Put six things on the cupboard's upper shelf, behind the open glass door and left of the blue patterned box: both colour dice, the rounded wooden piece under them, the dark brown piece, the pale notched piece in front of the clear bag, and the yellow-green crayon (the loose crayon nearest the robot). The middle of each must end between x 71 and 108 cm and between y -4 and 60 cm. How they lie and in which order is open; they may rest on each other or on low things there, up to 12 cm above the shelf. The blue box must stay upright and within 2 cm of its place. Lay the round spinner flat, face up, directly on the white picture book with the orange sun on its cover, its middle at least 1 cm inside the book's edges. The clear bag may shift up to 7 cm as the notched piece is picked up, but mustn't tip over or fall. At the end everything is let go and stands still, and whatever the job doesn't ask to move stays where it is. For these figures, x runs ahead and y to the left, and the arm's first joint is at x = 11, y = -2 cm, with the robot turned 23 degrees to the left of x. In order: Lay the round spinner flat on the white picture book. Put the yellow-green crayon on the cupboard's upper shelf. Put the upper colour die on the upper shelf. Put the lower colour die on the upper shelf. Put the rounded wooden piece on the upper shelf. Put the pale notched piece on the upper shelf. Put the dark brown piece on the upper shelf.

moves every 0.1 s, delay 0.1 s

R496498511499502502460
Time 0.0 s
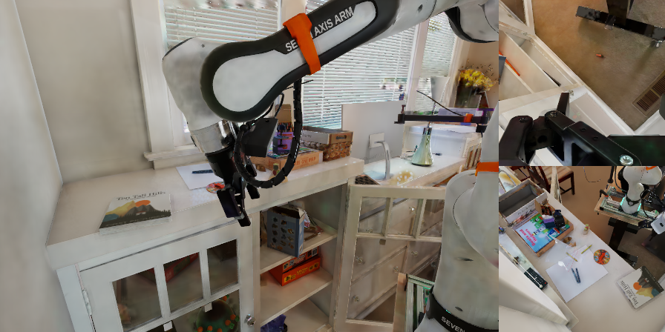C516 R500562369533593514475524406088e592468340

R492496521499504504460
R484492540498507507460
R478489555497510510460
R473488564497511511468
R470488567496512512477
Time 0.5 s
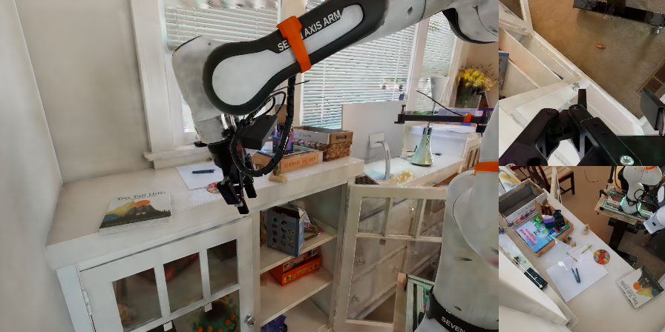C516 R497560380528595512467521408052e591468342

R468490566496512512487
R467492565496512512500
R466493565497512513500
R465494565497512513500
R465495565498513513500
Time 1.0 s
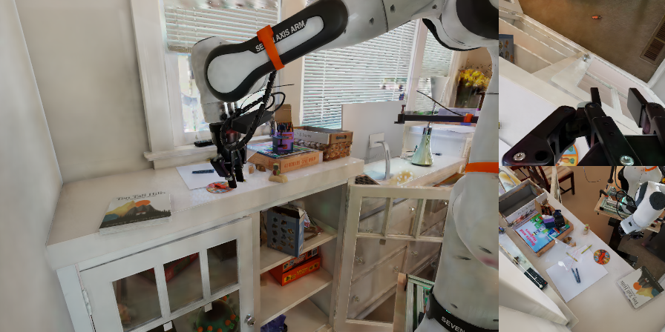C516 R489557406514599507449514415033e586469349

R465496566498513513500
R465498567499513513500
R465499567500514513500
R469500558500512511500
R472500549500511510500
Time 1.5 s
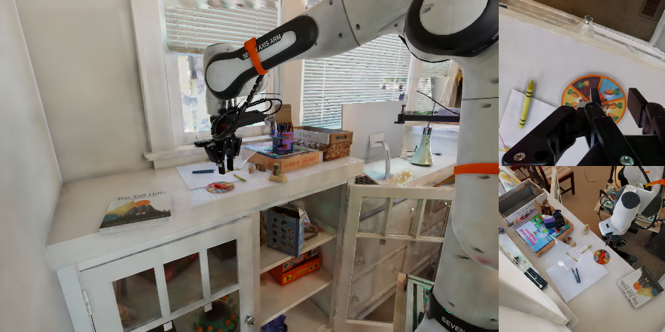C516 R479556431500600507435505424033e579473359

R479500530499508507500
R484499516499505504500
R489498506499503503500
R491496502499502502500
R493496501
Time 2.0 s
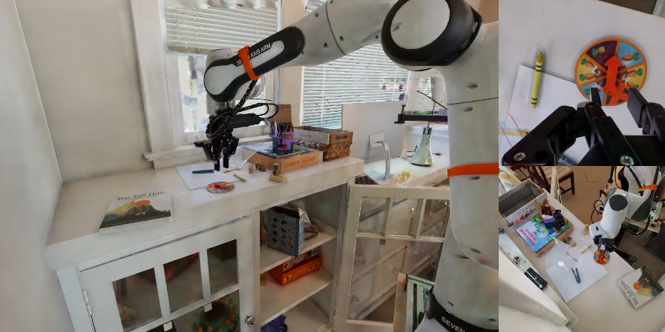C516 R475557441495600507430502429033e574475364

R494497501
R495499500
R497500500
hold
hold
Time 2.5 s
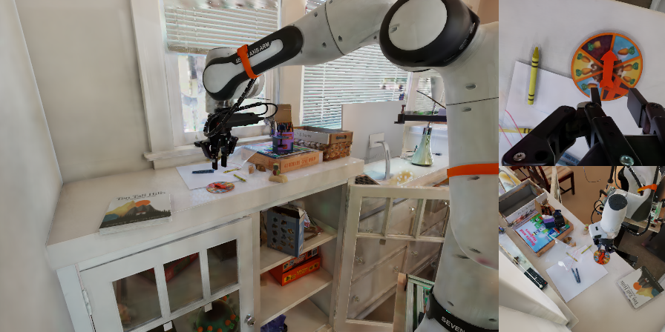C516 R473556441493600507429500430033e574476365

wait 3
R501507498
R500515497498500498500
R500525497497500497500
R500532497496500496500
R501534498496500496500
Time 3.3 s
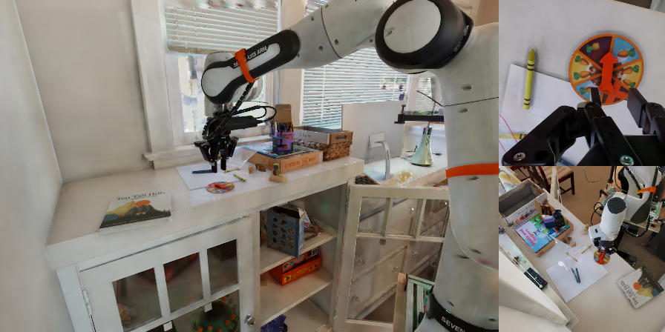C516 R473560441495600505429500430033e572477366

R501533499496500496500
R500527500497500497500
R499521501498500498500
R499515501
R499511501499500499500
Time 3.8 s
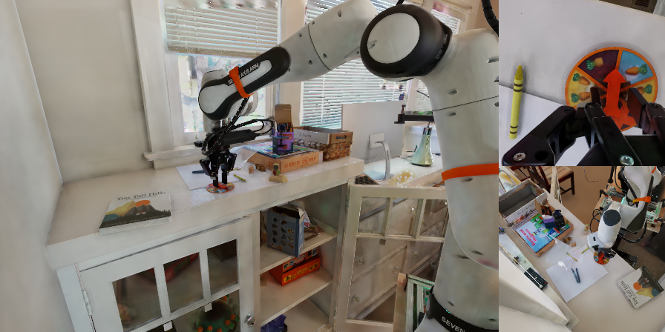C516 R473572440500600500429500430033e569480369

R499506502
R499504501
R499503501500500500467
R499502501500500500467
R500502501500499500470
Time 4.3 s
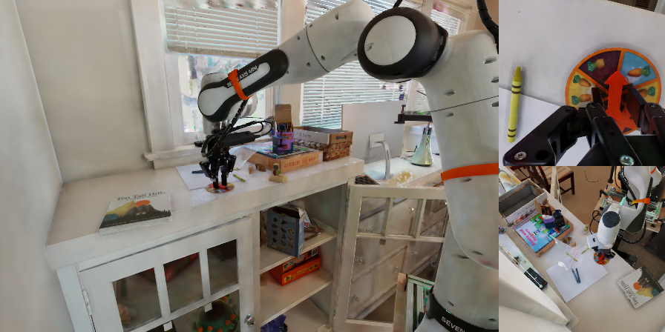C516 R473573440500600500429500430026e568480370

R500503500500499500480
R500503500500499500484
R500503500500499500484
R500503500500499500484
R500503500
R500503500
R500503500
R500503500
R500503500
R500503500
R500503500
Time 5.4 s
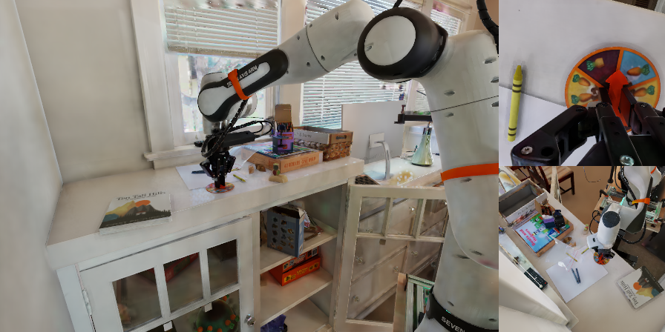C516 R473573440500600500429500430017e568480370

R500503500
R500503500
R500503500
R498491498
R496480497
R487466490
R479453483
R467455472
R457462463
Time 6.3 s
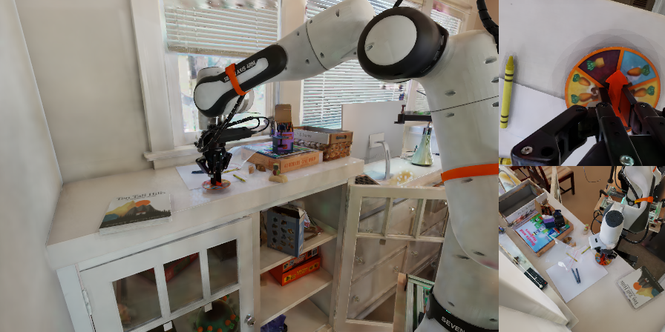C516 R469567438499600500430500428017e566481369

R449475458499503498490
R446484457499503498490
R445488460500503498490
R446489464501503498490
R447487466502504497490
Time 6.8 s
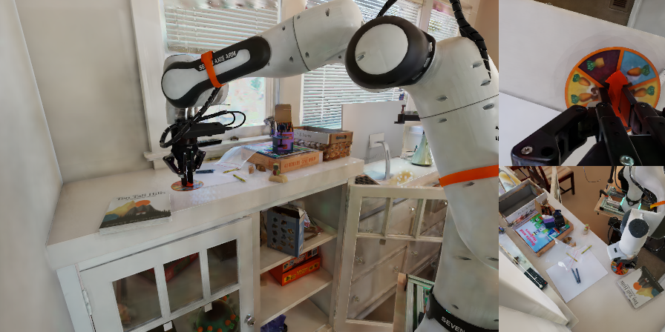C516 R449563419498600498431497428017e558486367

R447486467502504497490
R448487469503504498490
R450489471503503498490
R462497482503503498490
R473503491503504498490
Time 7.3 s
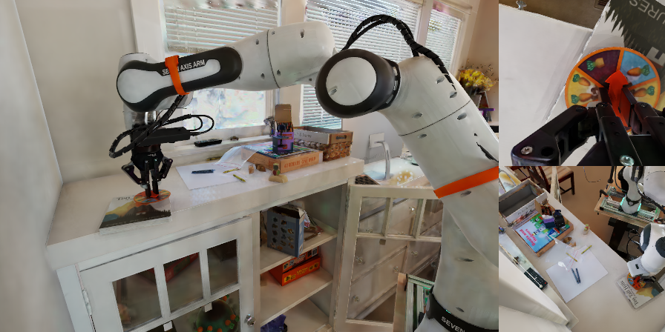C516 R430564404499600498431497428017e545496366

R486503502502504499490
R496500508502504499490
R502494510502504499490
R504494509503504499490
R504496508503504499490
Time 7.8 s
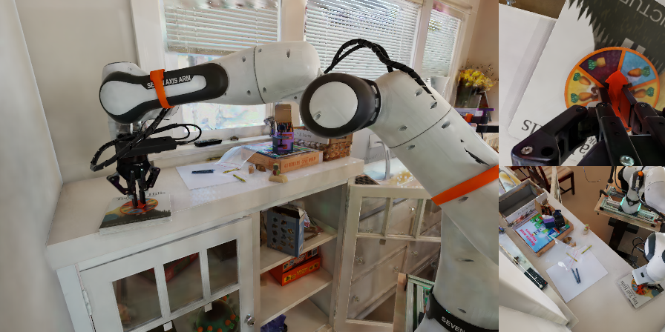C516 R422569400499600498431498428017e538505365

R504497508503503499490
R504498508503503499490
R504499508503503499490
R504499508503503499490
R504498508503503499490
R504498508503503499490
R504498508503503499490
R504498508502503499490
R504499508
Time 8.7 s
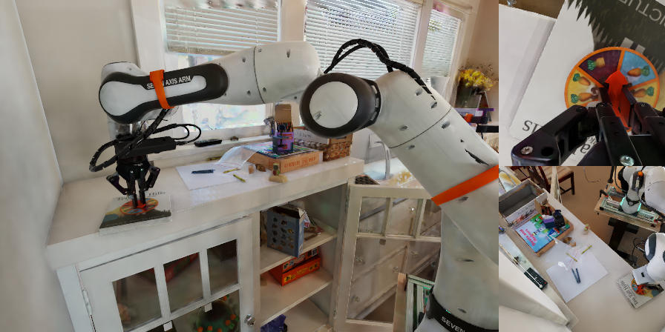C516 R422569400499600498430498428017e538505365

R504499507
R503499505
R502499501
R501499498
R501499497
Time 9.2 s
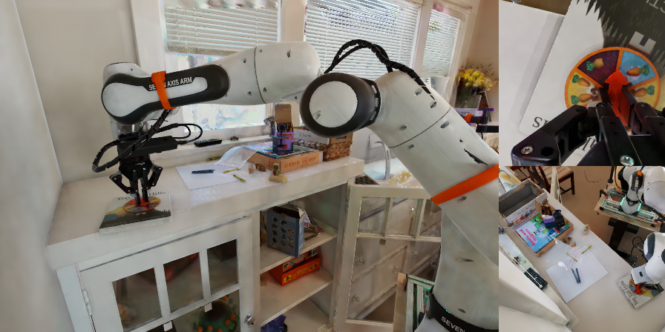C516 R423569402500600500428500430017e538505366

R501499497
R501499497
R501499497
R501499497
R501499497
R501499497
R501499497
R501498497500499499516
R501498497500499499516
R501498497500499499516
R501497499500500500508
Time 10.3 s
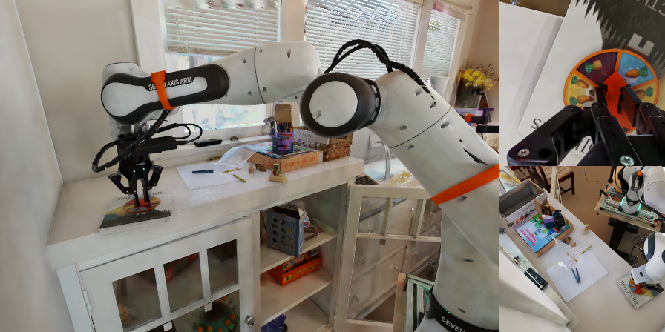C516 R423569402500600500429500430024e538505366

R502485504
R503473506
R517467517503502503489
R529464527505503505489
R545472539507504506492
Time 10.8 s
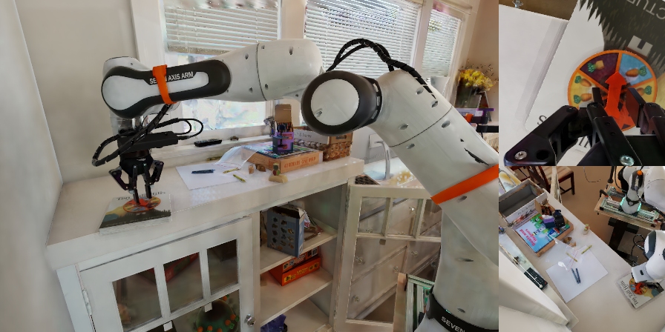C516 R425565403500600500428500431026e540503366

R558481547508504508500
R567490549509504508500
R573495549510504508500
R575497547510504508500
R575497545511504509500
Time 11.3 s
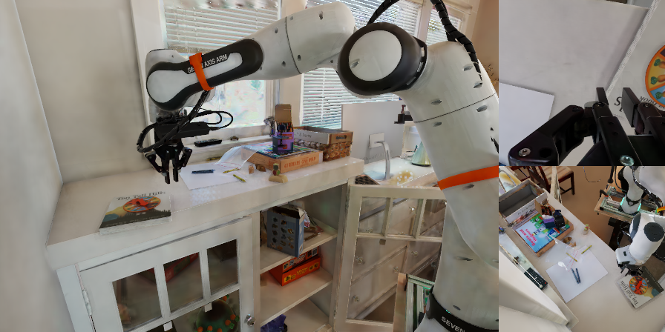C516 R442560421493599509423500436022e557486366

R574496544511504509500
R572495544511504509500
R571494544511504509500
R569494545511504509500
R567494546512504509500
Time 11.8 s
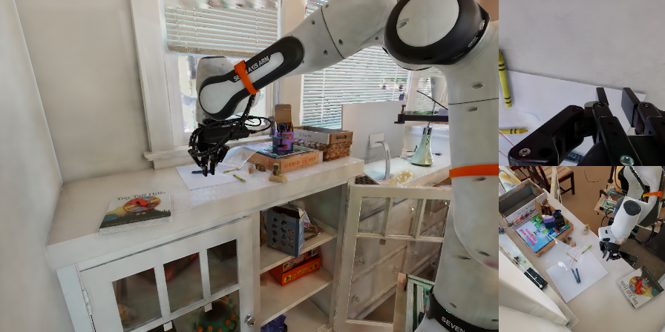C516 R467561439486597520419501441022e574475361

R566494546512504509500
R556494539511503508500
R548493533509502507500
R529492520507501506500
R515490511505500505500
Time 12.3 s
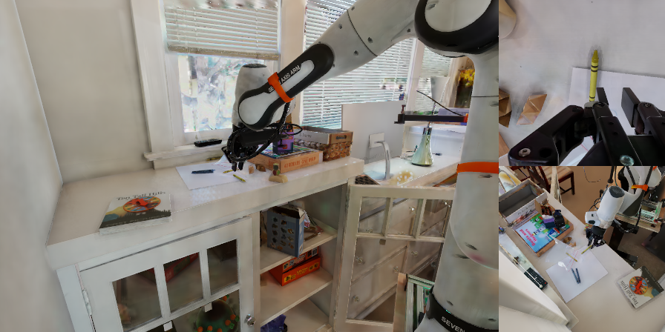C516 R487562454482593531416501446022e585471358

R505489505504499504500
R501489504504499503500
R500489505503499503500
R500489505503499503500
R501491504503499502500
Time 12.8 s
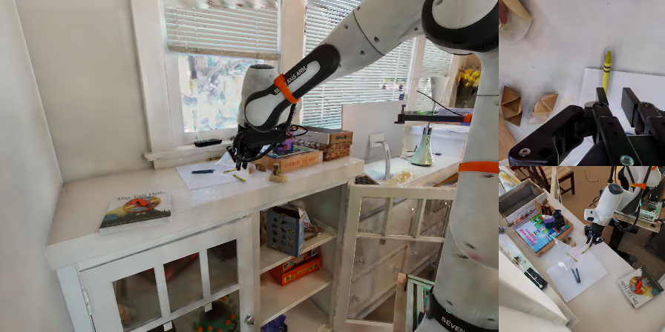C516 R491562456480592533415501447022e587470356

R502494503
R502497502
hold
hold
hold
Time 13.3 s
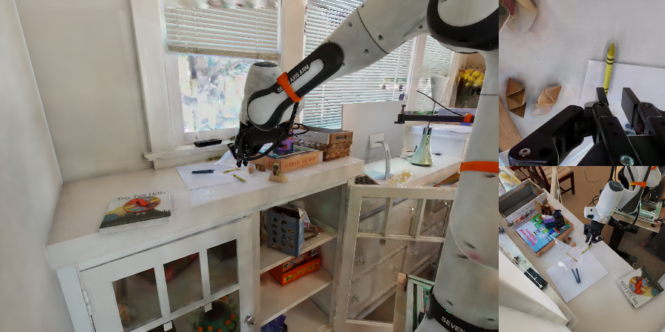C516 R491559457478591535416500446022e588469355

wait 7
R498507502499500500500
R496513503498501499500
R494521505497501499500
R492526507496501498500
R491527509496501498500
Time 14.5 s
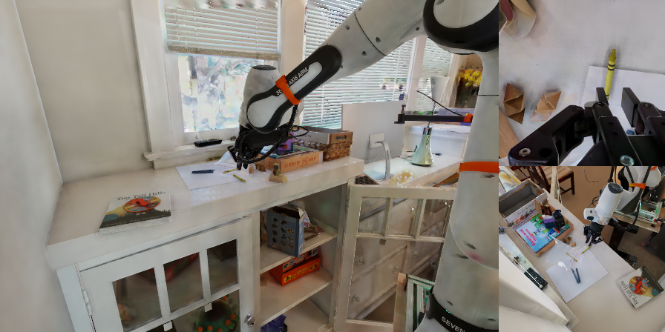C516 R491563457480592534416501446022e587470357

R489525511496501499500
R489521511496500500500
R489518510496500500500
R490513508497500501500
R490509507497501501500
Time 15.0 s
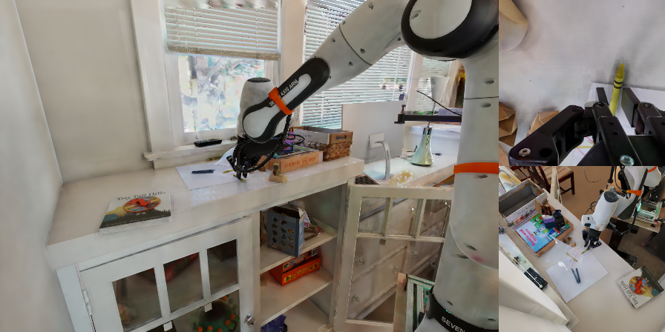C516 R491571459482593531416502446022e583472361

R491505505497501501500
R492503504497501501500
R494503503497501501479
R495503502497501501479
R495502501497501501481
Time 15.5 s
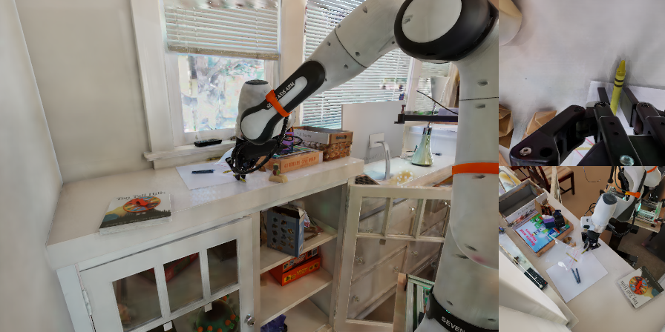C516 R489573460483593531416502446015e581473362

R496502501497501501491
R496502501498500501494
R498502500498500500494
R502493496499500500494
R506485492
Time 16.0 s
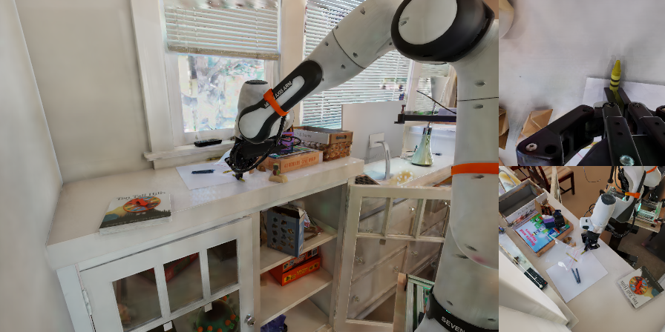C516 R488573460481594530416500446007e580473363

R509476488
R511468484
R510472485
R508479486
R507488488
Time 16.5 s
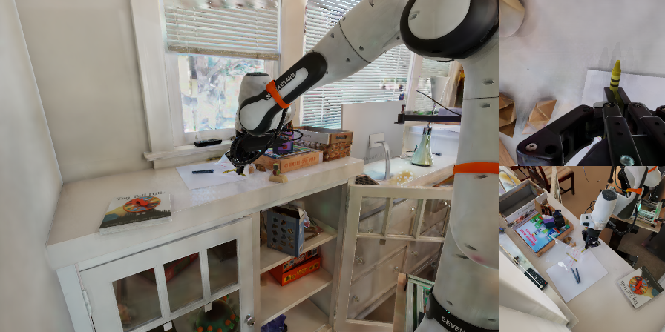C516 R489567459482594529415500447007e583472361

R506494490
R506496490
R506496491
R505496493
R504497496
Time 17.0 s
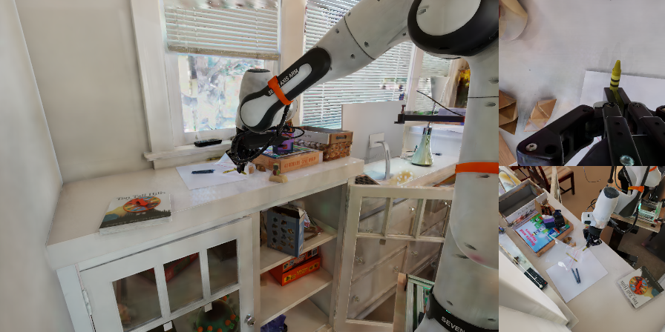C516 R490565457482594529416500446007e584471359

R502499499
hold
R500501502
R499501502
R499501502
R499501502
R499501502
R499501502
R498501502
R498501502
R504494492
R511486482
R526478465499500499494
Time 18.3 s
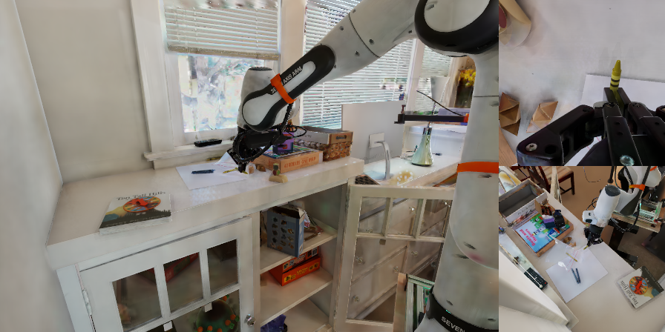C516 R491564456481594529416500446007e587470357

R541471451
R555474442498500498494
R565480438498500497494
R571493439497500497494
R574503442496499496494
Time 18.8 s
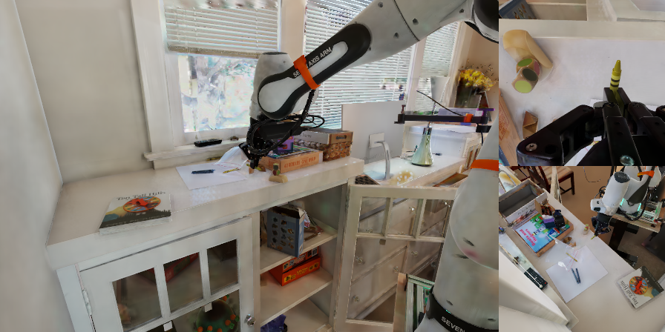C516 R502557443484595527416501446007e597467346

R570523454496499496494
R565539466496499497494
R552557484497499498494
R539567498498499499494
R527573510499498499494
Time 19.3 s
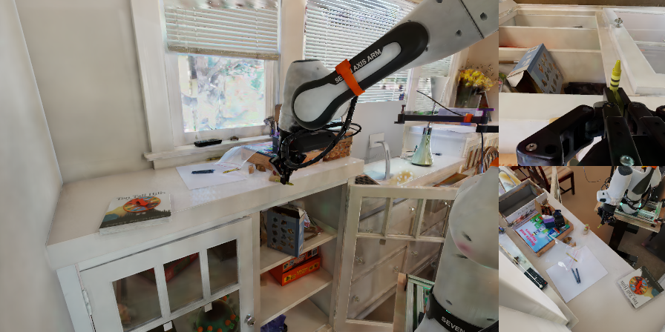C516 R527568427491597520416503446007e612468333

R520576517
R516578522500498498494
R515579524
R513579525
R512580525
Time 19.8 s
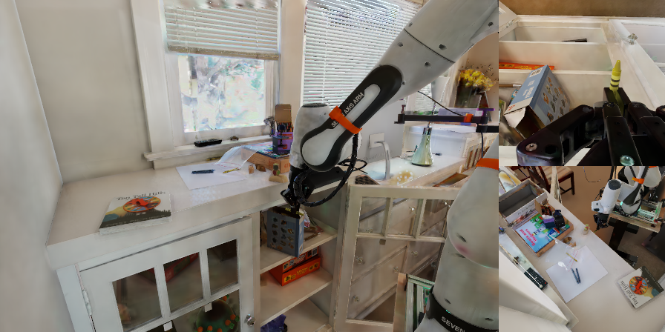C516 R535596430492598518416503447007e603467344

R508581523
R506582522503498501494
R501583521504498503494
R498584522505498504494
R494584522506498506494
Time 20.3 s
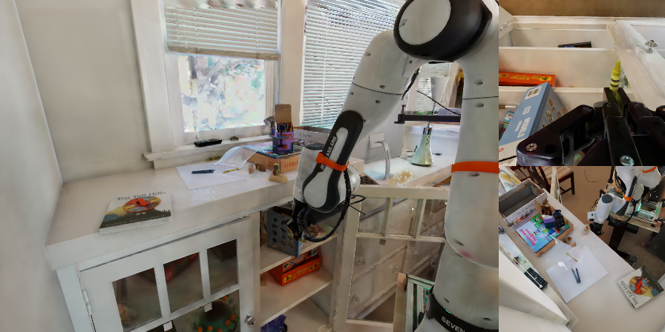C516 R539624436490598519415502447007e584474367

R490585522507498507494
R484581528507499509494
R479576535507500511494
R473556547506503514494
R468538556506505515494
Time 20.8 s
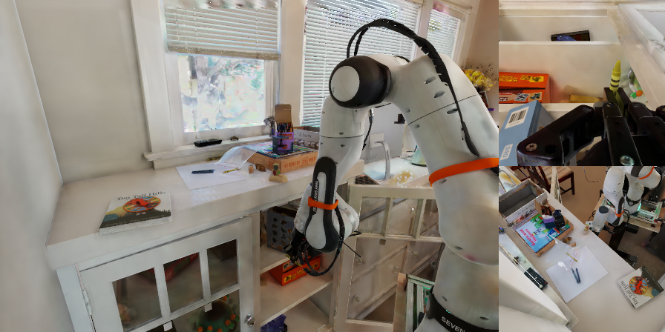C516 R537652442482595525415498448007e569494392

R463518561506506516494
R459505561506507517494e518536534
R457500551505505515494e514530526
R456500542505504514494
R455502534506502512494
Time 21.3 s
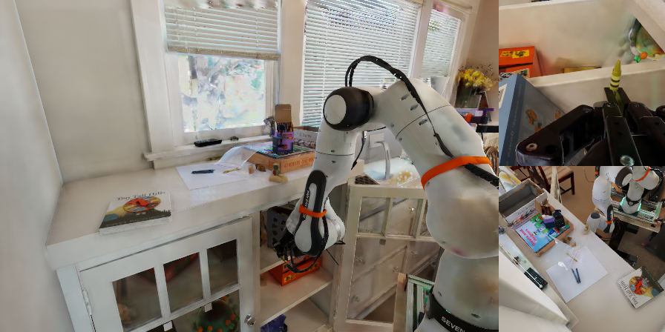C516 R526658462469589532412486454007e572509406

R454504528506501511494
R453506525506501511494
R453507524507501510494
R455508522507500509494
R456509521507499508494
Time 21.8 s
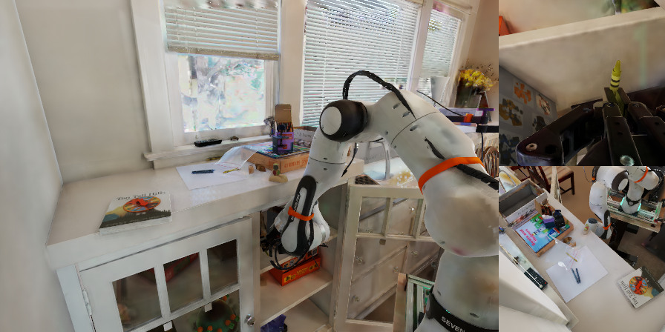C516 R512658470460584537413479455007e571517410

R463512513505496506494
R469514506504493503494
R476516499504490501494
R480518495504487499494
R484516494503487498494e503519507
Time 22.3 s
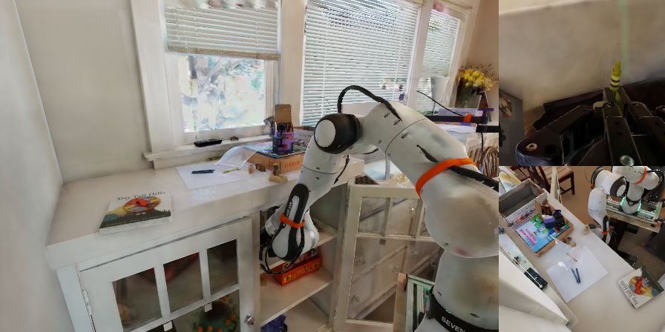C516 R500662474453580538417475450007e569526412

R486515494502488498494e505516506
R489511496502490498494
R492509497502491498494
R495507498502493498494
R496507497501494498494
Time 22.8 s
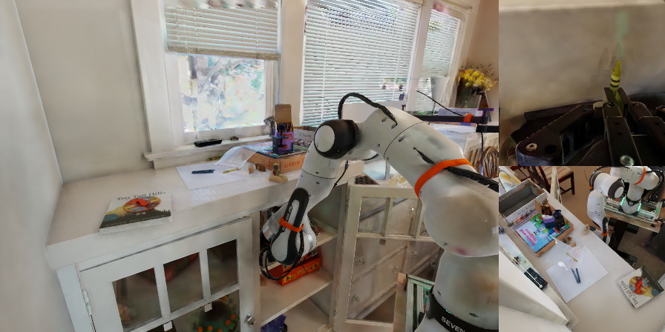C516 R496665472451580535422478441007e569530413

R496505497501495498494
R497505498500495499494
R497504498501496499494e503504502
R498504498501496499494
R499503499
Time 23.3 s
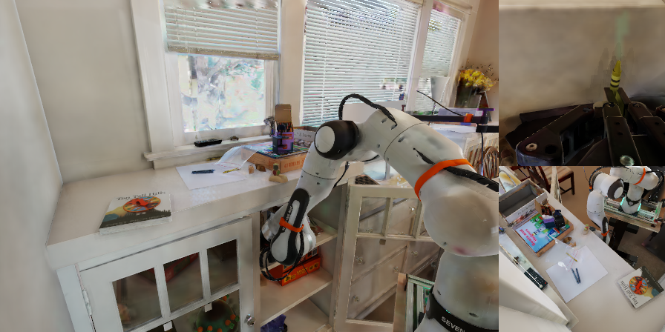C516 R495666472450580534423478439007e570531414

R499503499
hold
hold
hold
hold
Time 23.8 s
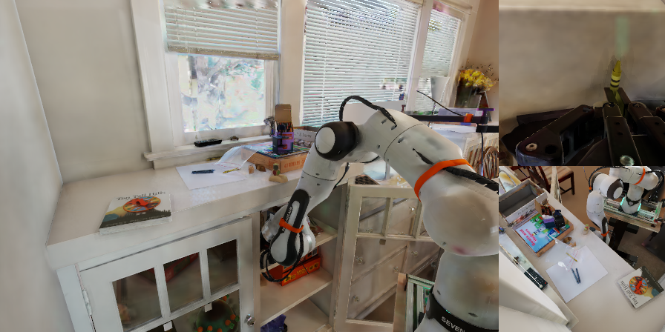C516 R495667472450580533425479437007e570532414

hold
R500499500499500500514
R500499500499500500508
R500498500500500500508
hold
R504494503499504502500
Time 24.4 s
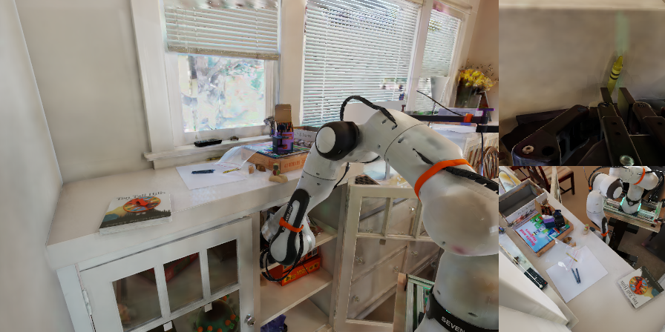C516 R495667472450580533425479437014e571532414

R508489507499507503500
R514482511498512505500
R518477512498515506500
R527476503497515503500
R535478491496513500500
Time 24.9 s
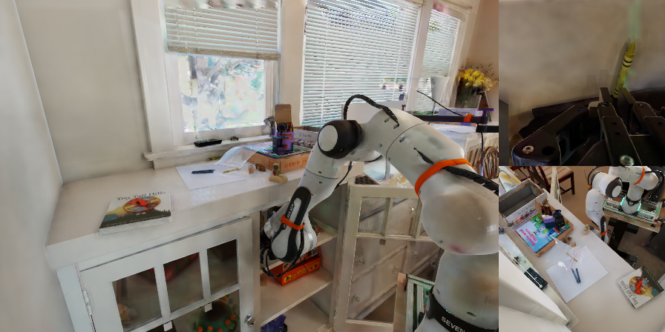C516 R498665476450579536421476444014e573531415

R541480482495511496500
R546481477495510494500
R549482476495510492500
R551482475495510491500
R550483473495508491500e499457480
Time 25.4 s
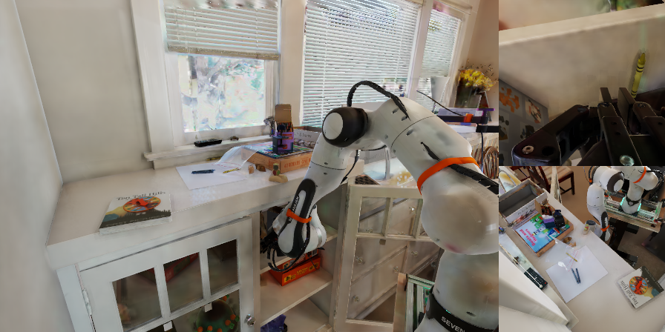C516 R509662472456582536416476452014e575523413

R548485470495507490500e498458479
R548489461495503488500
R548492454495498486500
R546491444496493484500
R544487438497490482500
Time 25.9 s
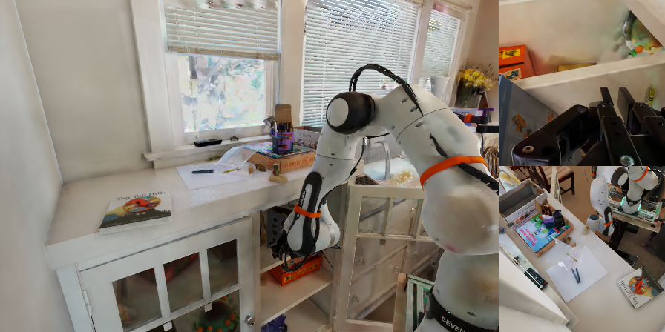C516 R525661460467589531412483455014e575511408

R539467443497490483500
R533447450497492484500
R527425465496496486500
R523411476496499488500
R520403482496501491500
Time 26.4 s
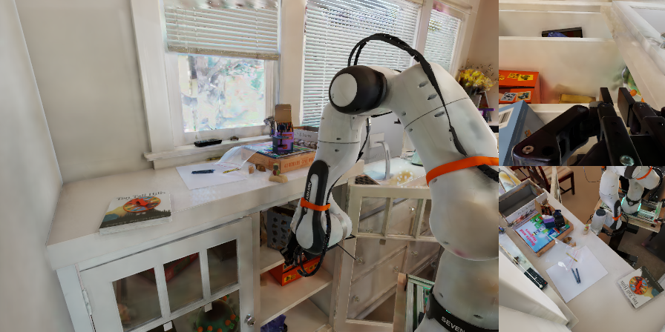C516 R534652443481596522417496444014e573495394

R518402483496502493500
R517404482497502495500
R515407482497503496500
R511409483498503498500
R508411485
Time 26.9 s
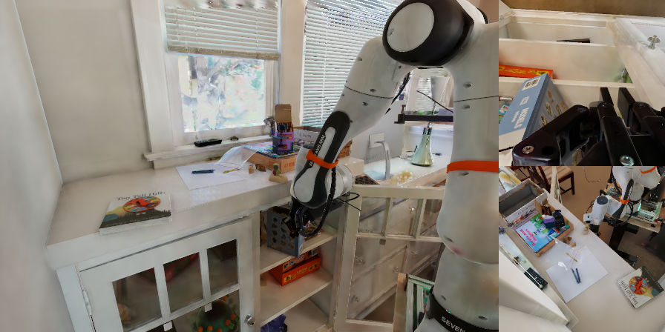C516 R537623441490598517418501443014e584474369

R507412487501503501500
R505414488502503502500
R504415490503503503500
R502415491503503504500
R500415493503503504500
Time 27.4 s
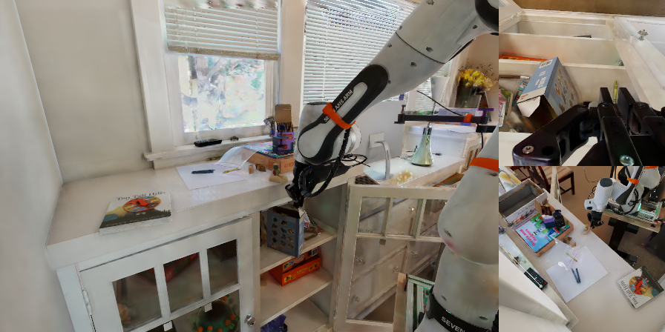C516 R540589439491598517418502443014e602467343

R499416494503503504500
R495417496504506505500
R491419498505508506500
R485431502508513507523
R481443506510518508523
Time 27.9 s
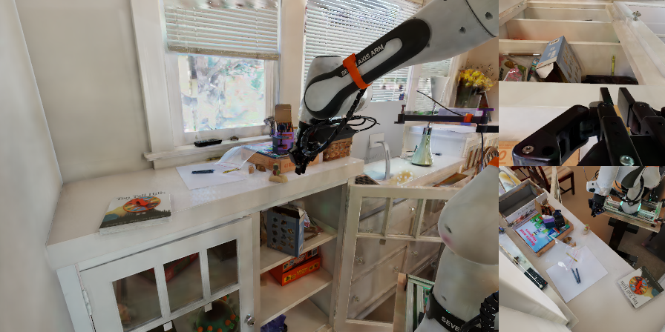C516 R540562439488597523416502446014e613468328

R479464509511521507521
R479480512512523507512
R478491516513524507500
R477497518514525507500
R476501519515525506500
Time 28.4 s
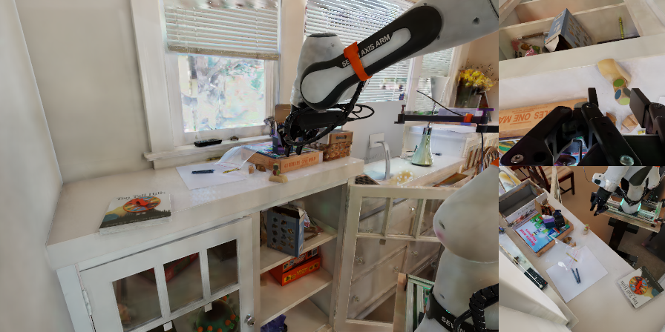C516 R534547442489592538406503467038e612470322

R475503519515524506500
R474503519515523506500
R473501519515523506500
R474499518513520506500
R475497516511517505500
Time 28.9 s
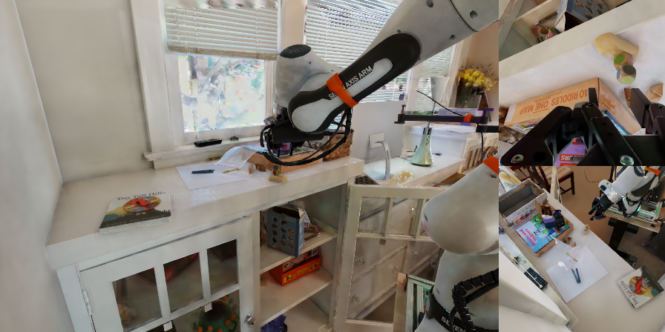C516 R528548447502582557400505497038e600469321

R480497512507511505500
R486497509504507504500
R491497505502504504500e499498511
R493497503501503503500e502498508
R493498501500502503500
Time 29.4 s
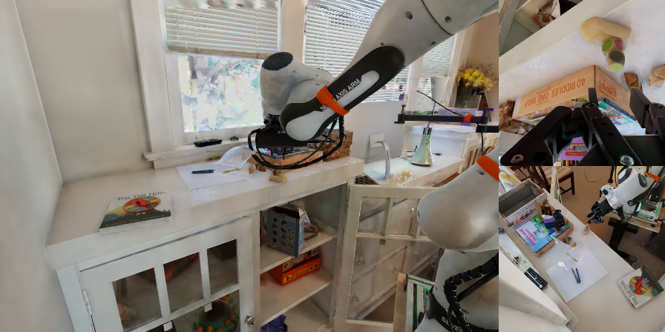C516 R523548451509576564401503510038e594469323

R493499500499501503500
R493500499
R495500499
R497501499
hold
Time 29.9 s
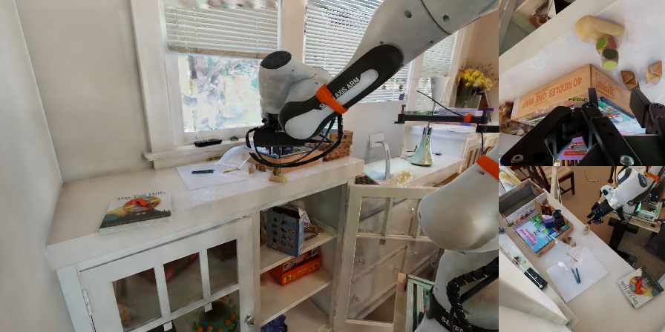C516 R522547451508577564401500512038e595469325

hold
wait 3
R501505501499500500500
R501511503497499500500
R502519506495499501500
R501525508494498501500
